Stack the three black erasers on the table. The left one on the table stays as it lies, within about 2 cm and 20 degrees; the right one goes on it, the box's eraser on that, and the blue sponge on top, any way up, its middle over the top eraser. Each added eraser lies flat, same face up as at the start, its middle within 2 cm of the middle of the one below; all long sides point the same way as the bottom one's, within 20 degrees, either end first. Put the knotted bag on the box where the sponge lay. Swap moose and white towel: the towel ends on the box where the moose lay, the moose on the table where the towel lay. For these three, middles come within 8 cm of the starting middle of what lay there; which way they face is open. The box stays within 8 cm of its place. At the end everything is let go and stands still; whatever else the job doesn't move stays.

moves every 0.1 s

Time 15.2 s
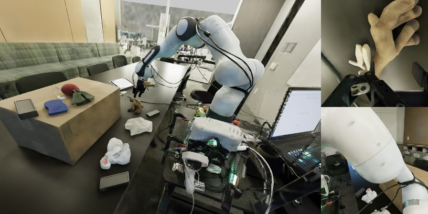C531 R466628487479597489439479424060e545489434

R549484420484499510500
R547482424484500510500
R545480428485500510500
R544480431486500510500
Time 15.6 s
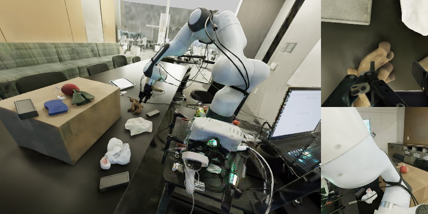C531 R481628464472592473440461430060e559479437

R541480433486500511500
R540481435486500511500
R533495440487501511500
R526509446487501511500
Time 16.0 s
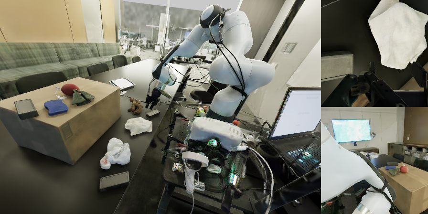C531 R496627443466585459443447438060e574477440

R509524464490501510500
R492535479492501510500
R480526495495502509500
R478516506498502508500
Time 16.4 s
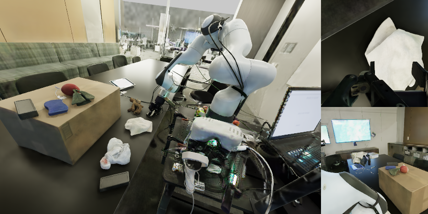C531 R501636431462579452445439443060e580485445

R479505514500501507500
R481498518501501506500
R484495518501501505500
R485494517501501505500
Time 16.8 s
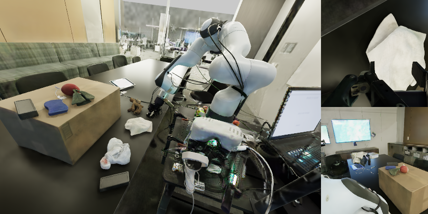C531 R499638433461579452446438443060e580488446

R486495512500500505500
R489495506499500504500
R493497501
R497498498
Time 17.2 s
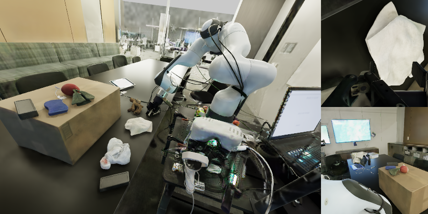C531 R496637436458577453448437443060e581489446

R499499497
R501499498
hold
hold
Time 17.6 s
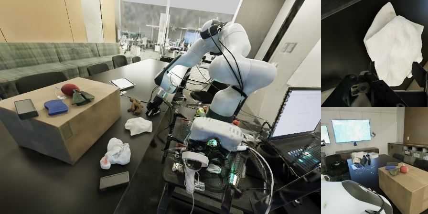C531 R495637435457577452448436444060e581490447

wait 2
R501508499
R500518498
R499527497
R499536497
R499539497
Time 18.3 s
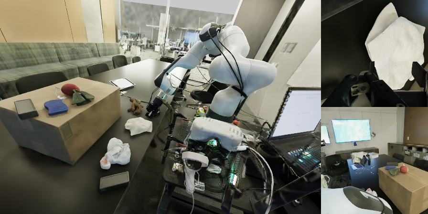C531 R495640433456575451449434445060e581494448

R498540498503499498500
R497537499504499498500
R497534501504499498500
R499526502504499497500
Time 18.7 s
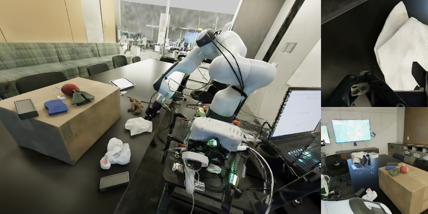C531 R494648432455574450449433446060e580501450

R501520503504499497500
R502515504504499497500
R503513503505498497500
R504512503505498497460
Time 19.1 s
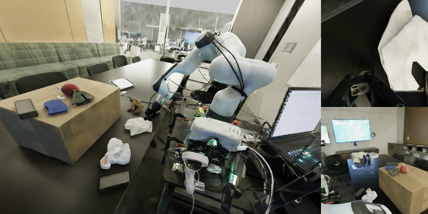C531 R493649433455574450449433446058e579503450

R504512502504498497460
R503510501504498497460
R502507500502499498460
R501503500501500499463
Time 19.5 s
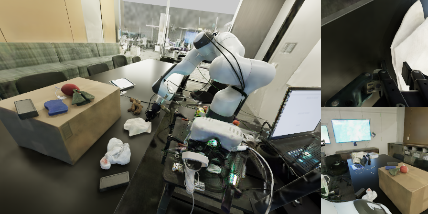C531 R494652433458577452449436442022e577503450

R501501500500501499473
R501500501499501500482
R501499501499501500492
hold
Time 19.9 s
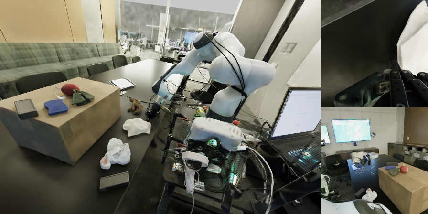C531 R494652433458577452448437442000e577503450

hold
hold
hold
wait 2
R500498499
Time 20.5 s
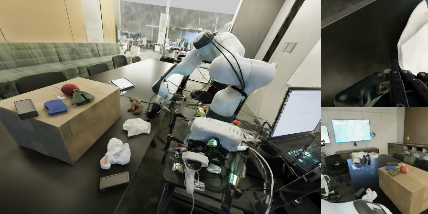C531 R495653433458577452448437443000e577503450

R499498498
R499498498
R498498498
R498498498
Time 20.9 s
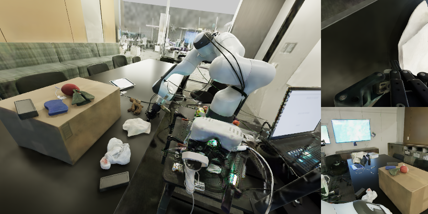C531 R495653433458577452448437443000e577504450

R498498498
R499498499
hold
hold
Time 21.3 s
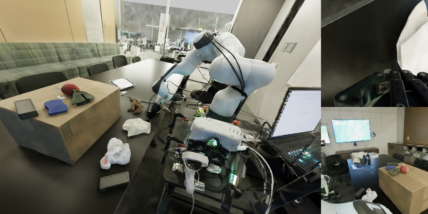C531 R494652433458577452448436443000e577503450

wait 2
R500489499
R500477499
R499462498
R502450497
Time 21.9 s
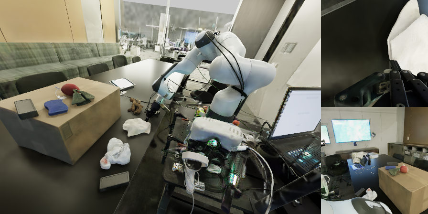C531 R492647433456576452450435443000e579501450

R504445495
R506445494501500497500
R508460494501500496500
R509475495501500496500
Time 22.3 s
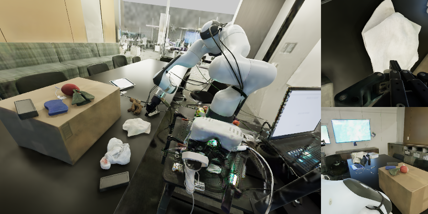C531 R491634432456576452451435442000e581491447

R509487497500501496500
R507494498500501497500
R505496499
R504496500
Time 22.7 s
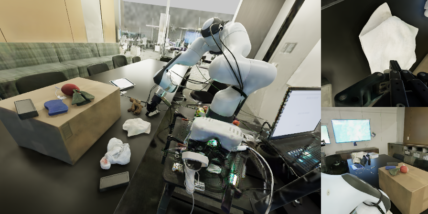C531 R492633431457576451450435443000e581488446

R504496501
R503497501
R502498501
hold
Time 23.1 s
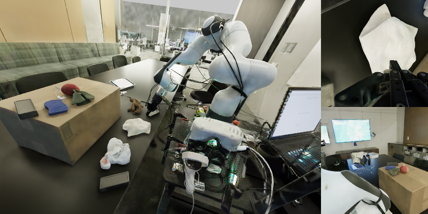C531 R493632432458577452448436443000e581486445

hold
R499503499
R500503499
R501503501
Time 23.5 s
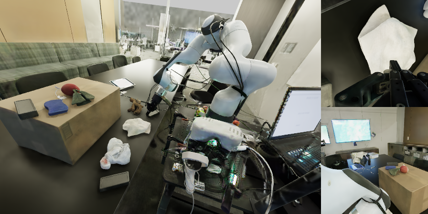C531 R493631431458577452448436443000e580485445

R500503502
R500502502
R499501502
R498501502
R498501501
R498501501
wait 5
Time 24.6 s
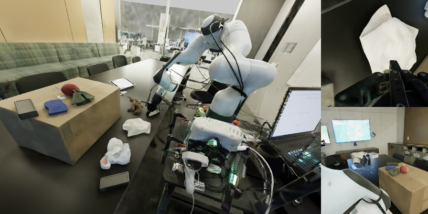C531 R493632431458577452448437442000e579485445

R500506499499497501540
R501510498499494501540
R502514497499492501540
R502517497499490501540
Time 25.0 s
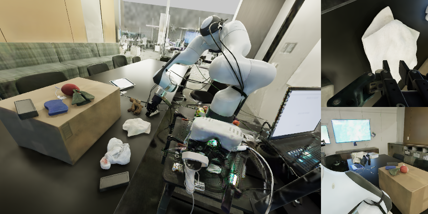C531 R494634431460577450451436440026e578487445

R501519497499489501538
R501520497499490501529
R500527496499493500520
R499533495499495500510
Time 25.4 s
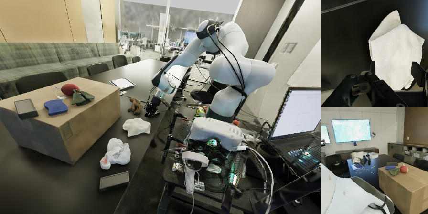C531 R494639430464576447457436437059e575491446

R499536494499497500500
R497536494
R497532495
R497529497
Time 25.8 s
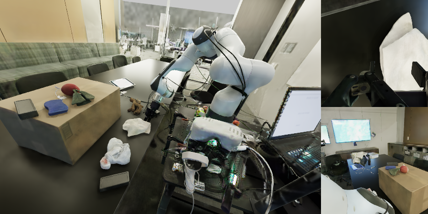C531 R493648428465576445457434438059e572498448

R497521499
R498514500
R499508501
R500500500500500500500
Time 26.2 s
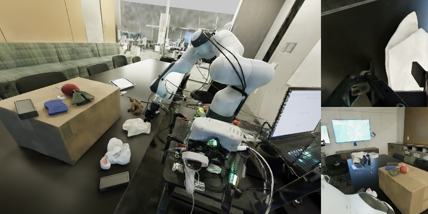C531 R493650428465575444458434438059e572501449

hold
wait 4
R500501498500500500490
R500502498500500500490
R500503497500500500484
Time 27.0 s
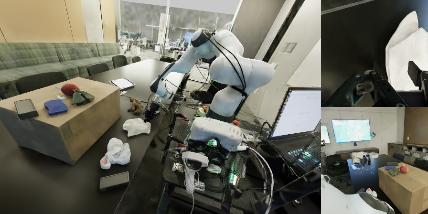C531 R493650428465575444458434438047e572501449

R499504497500500500490
R499505497500500500484
R498506497500500500490
R498506498500500500486
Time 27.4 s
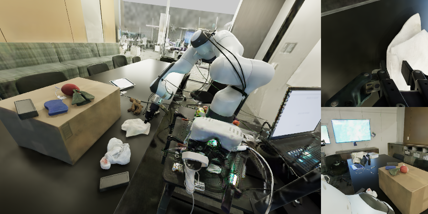C531 R493651427465575444458434438028e571502449

R498506499500500500494
R498506500
R498505501
R498504502
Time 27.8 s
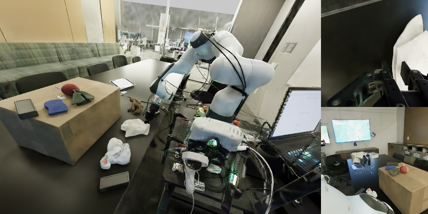C531 R493651427465575443458434438024e571502449

R498503502
R498503502
R499503501
R499502500
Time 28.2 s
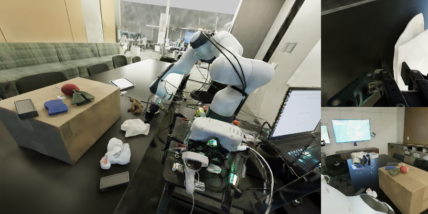C531 R492652427465575444458434438024e571503449

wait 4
R500501501
R500502501
R500503501501500500494
R500503501501500500494
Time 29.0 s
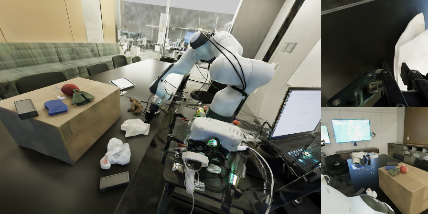C531 R492652427465575444458434438019e571503449

R500503501501500500490
R500503500501500500494
R500503500501500500484
R500502500501500500488
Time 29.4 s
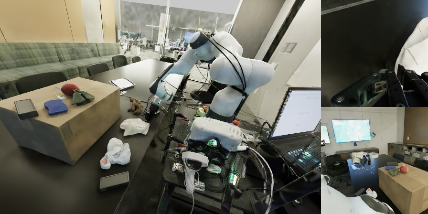C531 R492653427465575444458434438010e571504449

R501502501501500500490
R501501501500500500490
R501501501500500500490
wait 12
R500488499
R500477499
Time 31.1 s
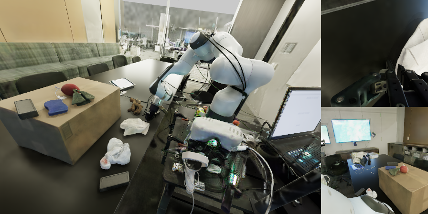C531 R492653427465575444458434437010e571503449

R499461498
R498445495
R498434491
R500429488
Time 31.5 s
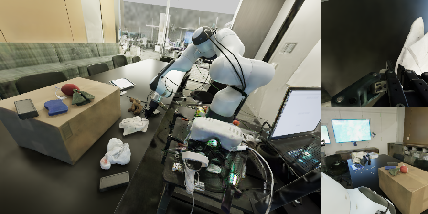C531 R490644429464576446459435436010e572497448

R504443487
R507459487497500498490
R508473487497501498490
R506480487496501499490
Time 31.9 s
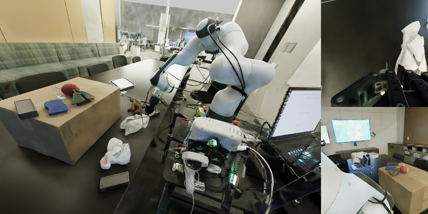C531 R491636428465577446459436435010e573489445

R503483488496501499490
R502483490497501500490
R501484493
R501487496
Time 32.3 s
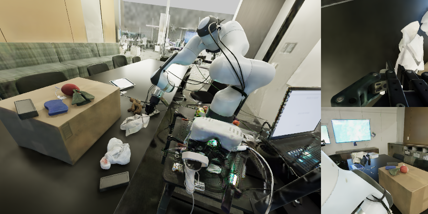C531 R491633426465575445458434437010e574487445

R501492498
R501497500
hold
R499502500
